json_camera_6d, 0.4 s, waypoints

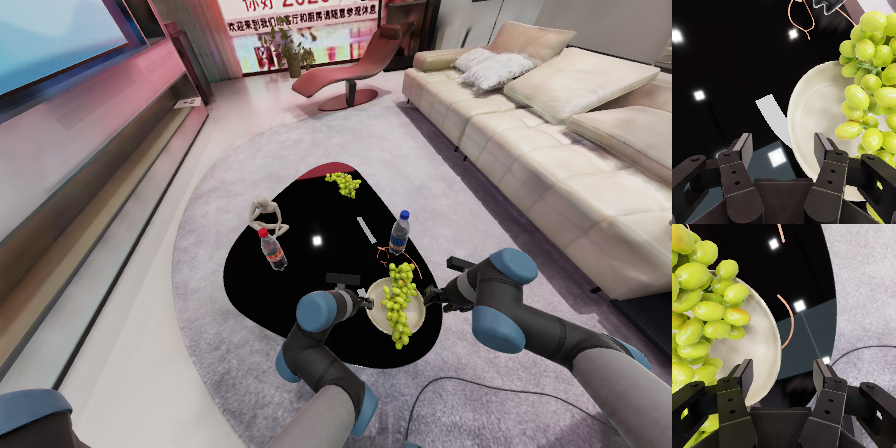R 310 250 658, -17 58 79, 95 31 -2, 54. L 71 245 693, 40 23 89, 91 -2 -41, 56. Camera 781, -8 -65 -76
{"right": {"position": [0.310, 0.250, 0.658], "rotation": [0.261, -0.749, 0.609, 0.950, 0.311, -0.024], "gripper": 0.054}, "left": {"position": [0.071, 0.245, 0.693], "rotation": [0.080, -0.972, 0.219, 0.912, -0.018, -0.411], "gripper": 0.056}}

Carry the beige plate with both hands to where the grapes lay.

{"right": {"position": [0.291, 0.291, 0.715], "rotation": [0.261, -0.746, 0.613, 0.949, 0.313, -0.023], "gripper": 0.033}, "left": {"position": [0.109, 0.261, 0.753], "rotation": [0.074, -0.972, 0.222, 0.914, -0.023, -0.406], "gripper": 0.033}}
